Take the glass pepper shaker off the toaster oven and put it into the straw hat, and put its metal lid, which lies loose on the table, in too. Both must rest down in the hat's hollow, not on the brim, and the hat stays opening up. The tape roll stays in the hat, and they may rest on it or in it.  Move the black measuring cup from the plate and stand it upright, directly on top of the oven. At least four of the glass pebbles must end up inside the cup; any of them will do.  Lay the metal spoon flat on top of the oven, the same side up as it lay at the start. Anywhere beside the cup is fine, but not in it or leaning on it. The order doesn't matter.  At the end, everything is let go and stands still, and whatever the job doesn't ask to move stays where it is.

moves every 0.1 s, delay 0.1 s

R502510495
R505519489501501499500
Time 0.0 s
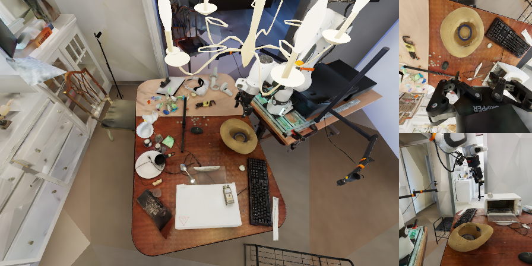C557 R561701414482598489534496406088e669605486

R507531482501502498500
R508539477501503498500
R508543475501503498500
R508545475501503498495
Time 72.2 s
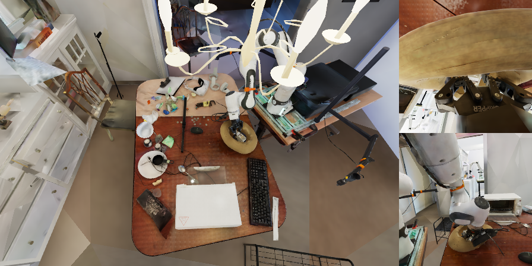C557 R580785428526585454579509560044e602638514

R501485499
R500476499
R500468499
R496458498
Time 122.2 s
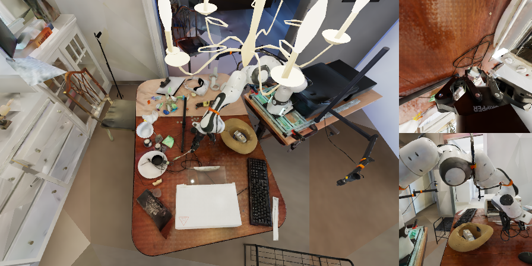C557 R486783392456573448509446416044e584669468

R504496499487498495490
R502496498487498495490
R501495498487498495490
R500494498487498495490
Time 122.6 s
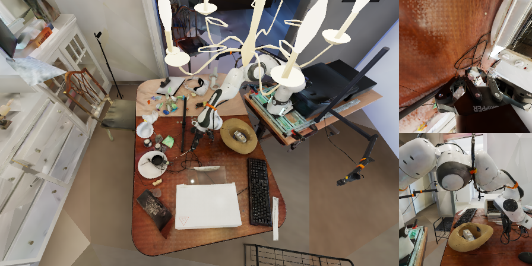C557 R486784393459570442505438422044e582671475

R499493498486499495490
R498493497486500495490
R497493497486500495490
R496493498485501495490
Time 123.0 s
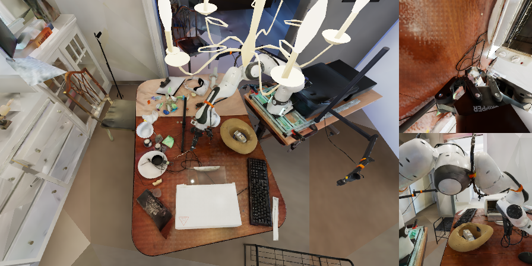C557 R486785395462565435501430429044e581673480

R495492498485501495490
R494492498485501495490
R494491498485502495490
R494491497485502495490
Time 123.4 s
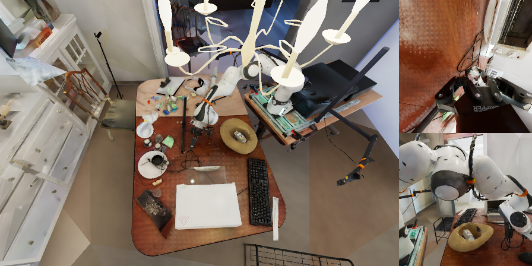C557 R485786397464559428495422438044e581676485

R494491496486501495490
R494492493489501497490
R494493490492500499490
R495493487494499500490
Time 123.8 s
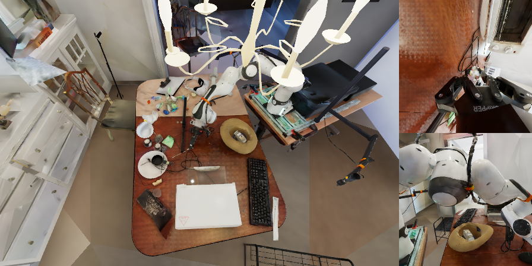C557 R483787397464554424490417446044e581679488

R496491487495499500490
R496490489496499500490
R497489491497499500490
R497489492497498500490
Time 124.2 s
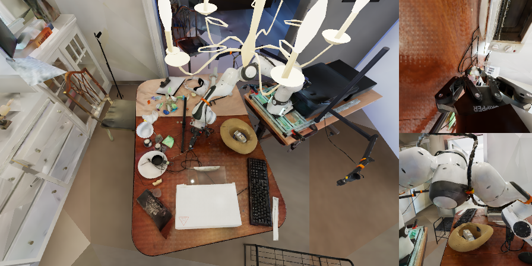C557 R483788396464552423489415448044e580681487

R498489493497498501490
R498489493498498501490
R499491495
R500494496
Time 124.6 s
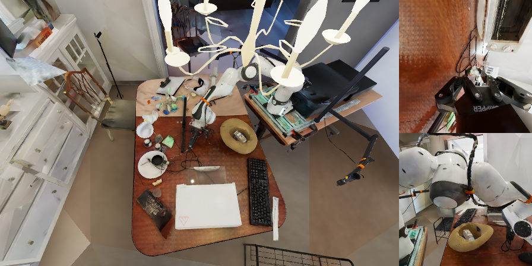C557 R482787395464551422489414449044e580681487

R501496498
R502498499
R501499500
hold
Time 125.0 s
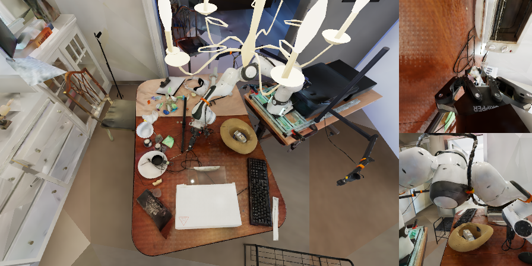C557 R482786394465550421490414450044e580681487

hold
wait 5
R502500501
R502500501
R502501501
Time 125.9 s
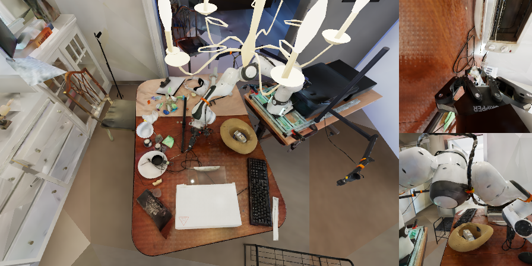C557 R482785394465550421490414450044e580681487

R502501498
R502501494
R502501491
R501502488
R499502487
R496502487
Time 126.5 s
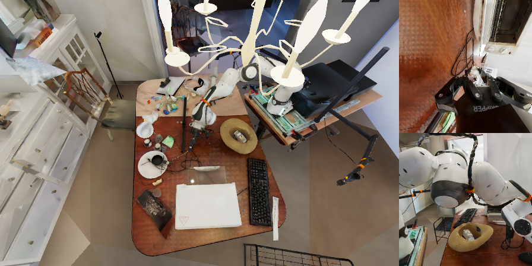C557 R483785391466550420490414450044e580681486

R493502487
R491502487
R489504488
R489505488
